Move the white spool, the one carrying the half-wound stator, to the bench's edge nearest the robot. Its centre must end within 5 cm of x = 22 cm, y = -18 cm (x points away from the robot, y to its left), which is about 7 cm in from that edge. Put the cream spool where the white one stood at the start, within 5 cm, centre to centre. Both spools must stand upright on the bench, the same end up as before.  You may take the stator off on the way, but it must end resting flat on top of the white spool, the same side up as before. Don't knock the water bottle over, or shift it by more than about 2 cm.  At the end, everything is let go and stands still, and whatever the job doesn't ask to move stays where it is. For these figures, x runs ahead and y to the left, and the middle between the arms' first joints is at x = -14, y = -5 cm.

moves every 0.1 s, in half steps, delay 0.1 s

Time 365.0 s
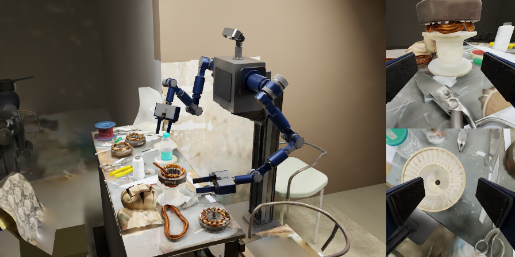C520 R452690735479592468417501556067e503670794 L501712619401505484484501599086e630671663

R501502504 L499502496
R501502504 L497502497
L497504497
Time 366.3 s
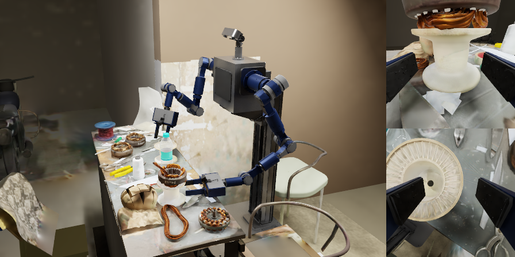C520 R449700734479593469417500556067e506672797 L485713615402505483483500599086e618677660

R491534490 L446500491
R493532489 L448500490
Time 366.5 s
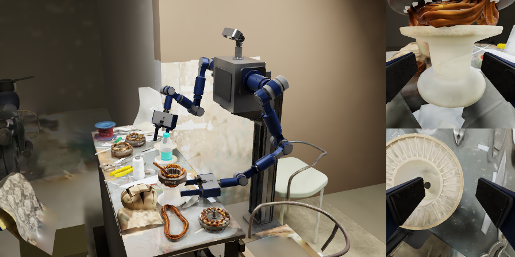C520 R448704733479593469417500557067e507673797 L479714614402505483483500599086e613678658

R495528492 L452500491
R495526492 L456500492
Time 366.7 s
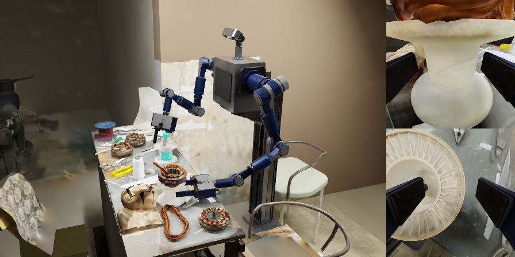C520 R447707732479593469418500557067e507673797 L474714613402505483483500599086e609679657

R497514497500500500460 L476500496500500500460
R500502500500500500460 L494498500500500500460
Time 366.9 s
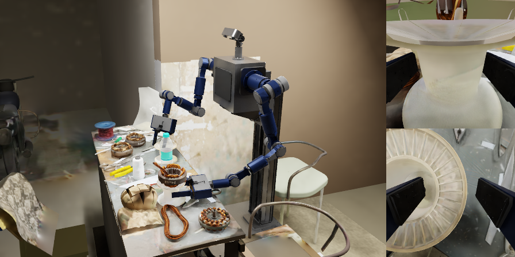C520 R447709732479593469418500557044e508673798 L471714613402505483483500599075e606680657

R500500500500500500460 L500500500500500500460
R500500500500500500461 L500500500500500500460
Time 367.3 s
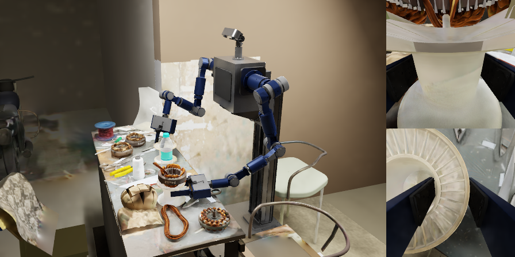C520 R447709732479593469418500557039e508673798 L471714613402505483483500599075e606680657

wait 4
R500490500 L500490500
R500482500 L500482500
R500466500 L500466500499500504490
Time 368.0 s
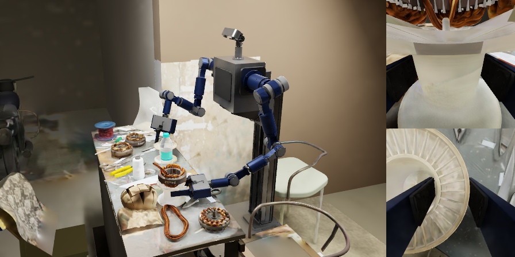C520 R447708732479593470417500556039e507673797 L471714613402506483483500599075e606680657

R499448497 L500448500498500510490
R499442497 L500438500496502516490
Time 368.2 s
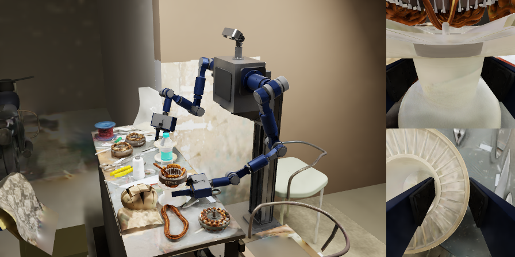C520 R447702732479593469417500556039e505672795 L472711612402506482482499598075e608679657

R500442500 L497430501495502519490
R498452499 L497444501496500516490
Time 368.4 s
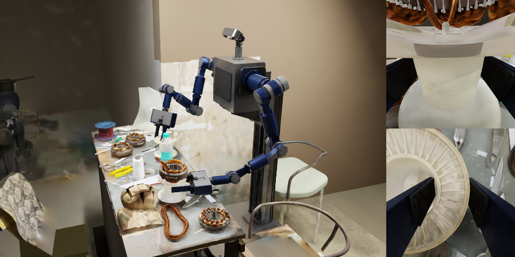C520 R447696732479593469417500556039e503670793 L472705613401499483483501599075e608679657

R498466499 L497458501498500512490
R500484500 L499474502499500508490
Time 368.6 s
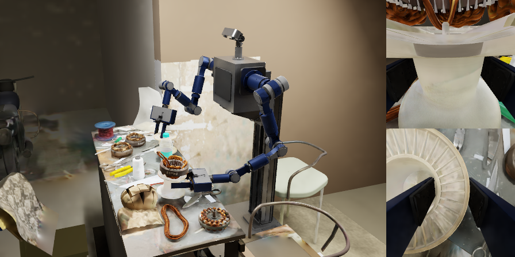C520 R447693732479593469417500556039e501669792 L472702613402496483483501598075e608679658

R501494498 L499484502
R500500500 L497488501
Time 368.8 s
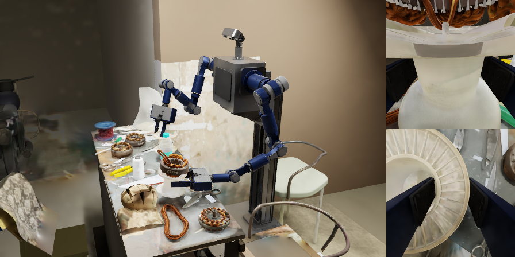C520 R447692732479593469417500556039e501669792 L472701613402495482482501598075e608679658

L497490501
L497490501
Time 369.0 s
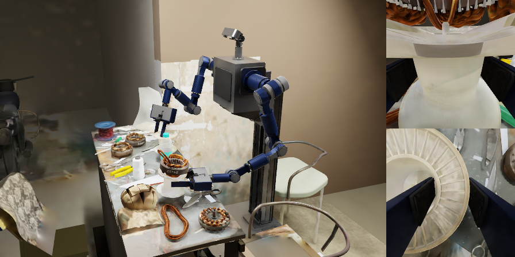C520 R447692732479593469417500556039e501669792 L472701613402495482482501598075e608679658

L500492500
L500494500
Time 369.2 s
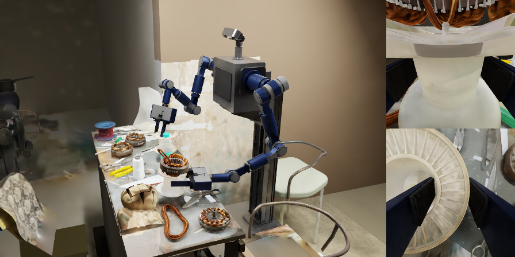C520 R447692732479593469417500556039e501669792 L472700613402494483483501598075e608679658

hold
hold
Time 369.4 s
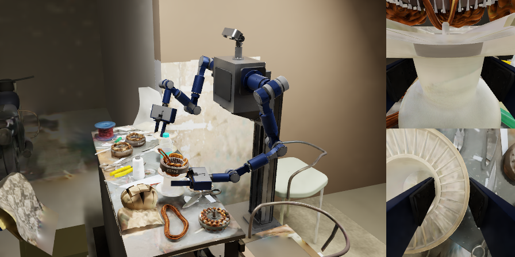C520 R447692732479593469417500556039e501669792 L472699613402494483482501598075e608679658

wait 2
R497494514 L505500508500502500490
R494488528500496500490 L510500519
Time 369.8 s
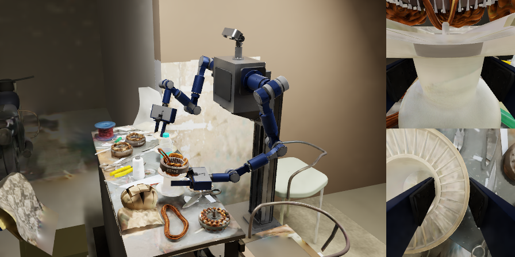C520 R447692733479593469417500556039e500669792 L472699613402494483483500599075e609679658

R489478553500494500490 L519500535500506500490
R485472576500492500490 L526500546500508500490
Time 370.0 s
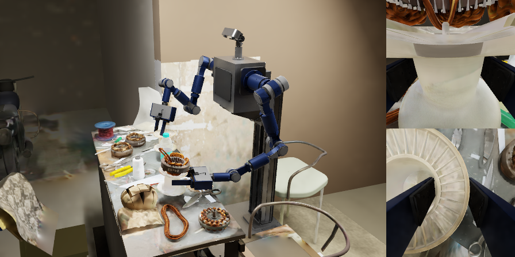C520 R446689738480593469416500554039e498669795 L474699617401494485485499599075e611679659

R482466589500492500490 L537500562498510499490
R482464596500492500490 L545500574500512500490
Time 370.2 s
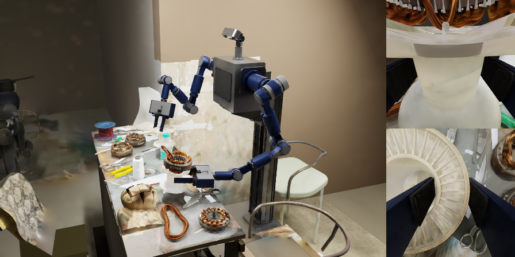C520 R444686748481593468414500551039e494669799 L477699623401494488488500599075e616677660

R482464598500490500490 L551502582500512500490
R480462597500490500490 L552502585500512500490
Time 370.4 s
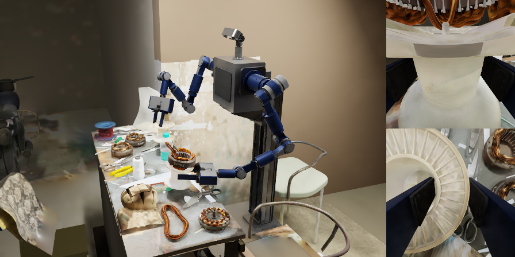C520 R442682758483593467412500548039e490668805 L483699632400493493493500600075e621675663

R481464593500492500490 L551502587500512500490
R483468587500492500490 L552502585501512498490
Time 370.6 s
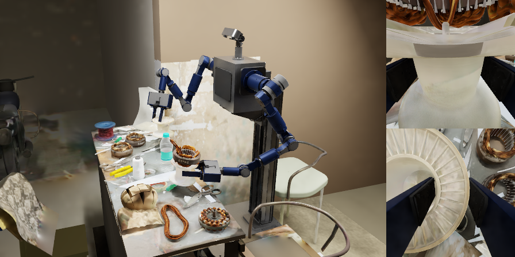C520 R441679766483593467411500546039e487667809 L487699639400493497497500600075e625673664

R486474567500494500490 L551502587501514498490
R489480547500496500490 L550500591500514500490
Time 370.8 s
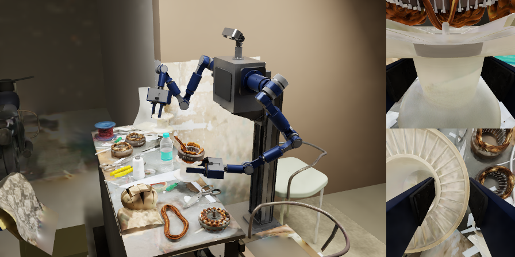C520 R439675776484593466410500543039e482665814 L493699650400493503503500600075e632670667

R496492522e488494532 L540500589500512500490
R498498506e496498524 L534500595500514500490
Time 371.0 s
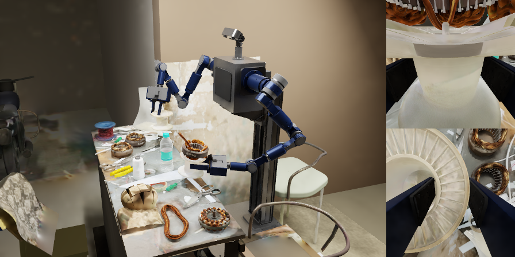C520 R439674779485593466409501542039e481664817 L498698660401493508508500600075e635667669

L521500599500514500490
L514500601500514500490
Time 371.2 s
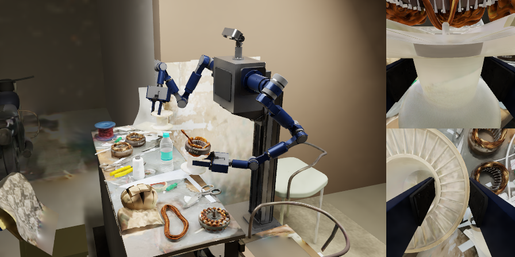C520 R438674779485593466409501542039e480664819 L500698670401493513513500599075e637665671

L502500601500514500490
L489500600500514500490
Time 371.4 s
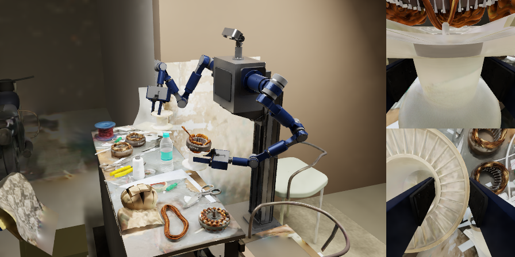C520 R438674779485593466409501542039e480664819 L501698681402493518518500598075e637665673

Re498498518 L478500596500514500490
Re497498520 L470500593500512500490
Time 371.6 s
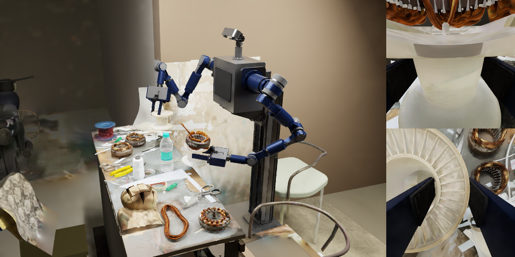C520 R438674779485593466409501542039e480664819 L499698689403493522522501597075e636665674

L462498593500512500490
L455498590500514500490
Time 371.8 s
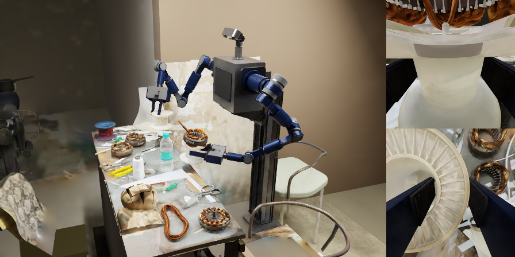C520 R438674779485593466409501542039e480664821 L495699702404493528528501596075e631667677

L447500587500514500490
L442500583500514500490
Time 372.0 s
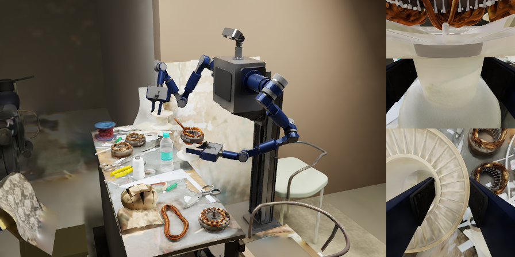C520 R438674779485593466409501542039e480664821 L489699711406494533533500594075e626670678

Re498498523 L434500576500514500490
Re498498523 L427498571500514500490
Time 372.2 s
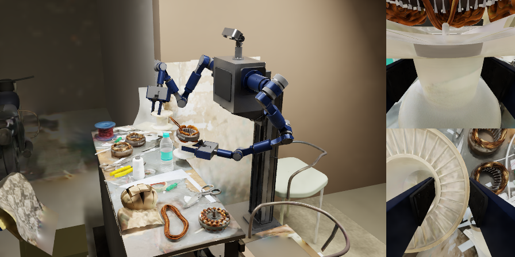C520 R438674779485593466409501542039e480664822 L485699717407494537537500593075e620672679

L429498566500512500490
L434500559499510502490
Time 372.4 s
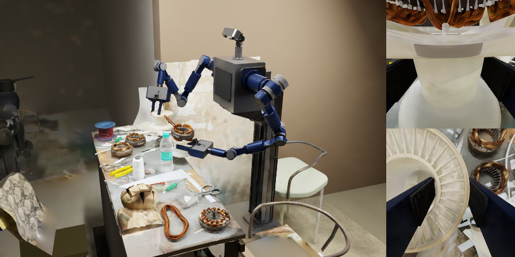C520 R438674779485593466409501542039e479663823 L477700724409494541541500591075e612674679

L444508550499510497490
L457514537498508495490
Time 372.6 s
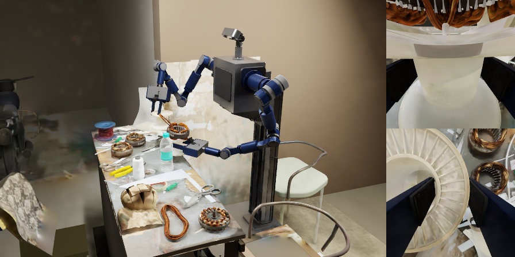C520 R438674779485593466409501542039e479663823 L469701732411495545545500589075e603676680

Re499498521 L472524524496504492490
Re498496523 L484532514495502492490
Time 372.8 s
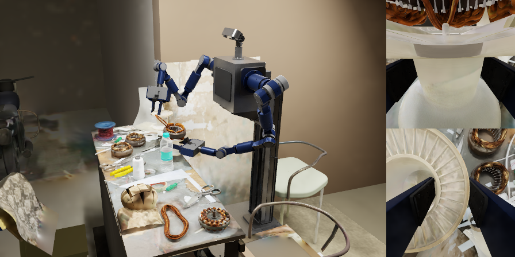C520 R438674779485593466409501542039e479663825 L466704734412498547547500588075e599676680

L493540508493502489490
L497544501492500487490
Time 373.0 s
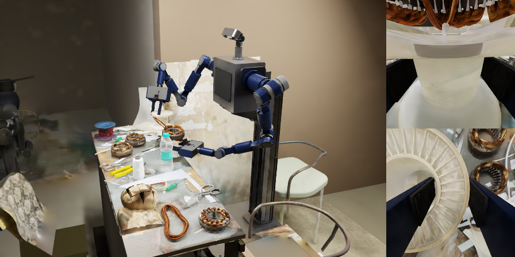C520 R438674779485593466409501542039e479663826 L466707735412502547547500588075e597676680

L500538500496500492490
L499530502
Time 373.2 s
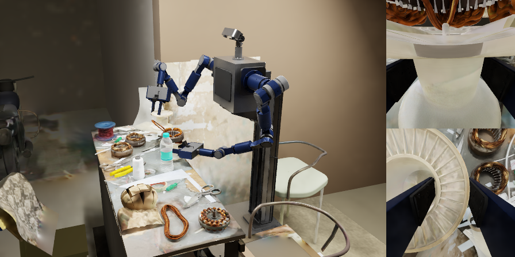C520 R438674779485593466409501542039e479663826 L466713735412507547547499588075e596676680

L499522502
Re498496518 L499518502
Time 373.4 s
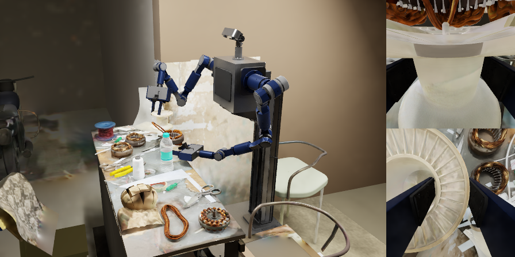C520 R438674779485593466409501542039e479663827 L465714735412505547548500588075e595676680

Re498498516 L499514502
L499508502
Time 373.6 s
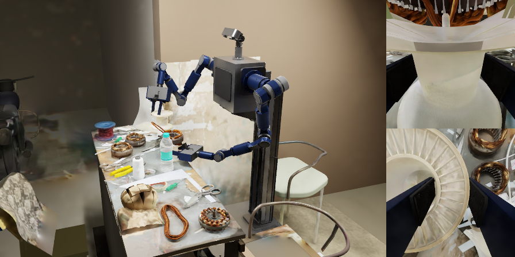C520 R439674779485593466409501542039e479662827 L465714735412504548548500588075e594676681

L502508501
L502508501
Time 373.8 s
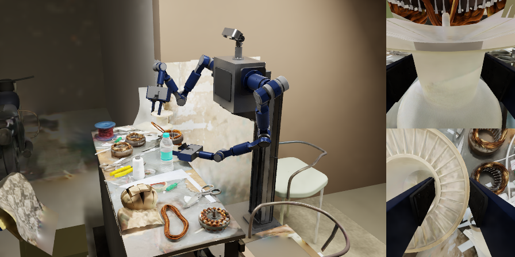C520 R438674779485593466409501541039e479662828 L465714735412504548548500588075e594676681

L502508501
L502508501
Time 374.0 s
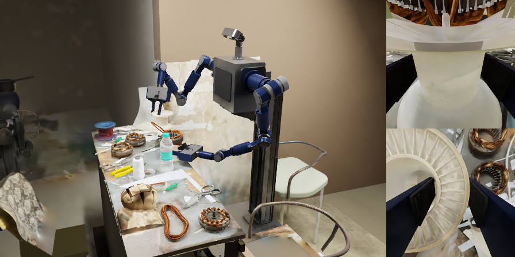C520 R438674779485593466409501542039e479662828 L465714735412504548548500588075e594676681

L502504501
hold
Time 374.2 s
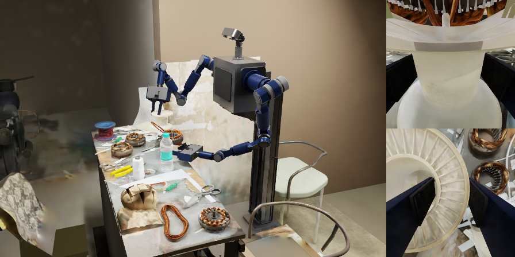C520 R438674779485593466409501542039e479662828 L465714735412504547547500588075e594676681

hold
hold
